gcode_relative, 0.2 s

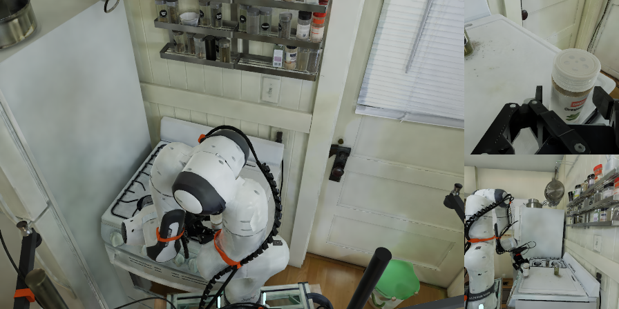R 267 67 126, 35 -84 -42, -92 -39 0, 63. Camera -558 76 1236, 73 -6 -68, -8 -100 0

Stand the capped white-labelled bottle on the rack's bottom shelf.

G91 G1 X0.7 Y-0.4 Z0.1 A0.0 B0.0 C0.0 S64.1
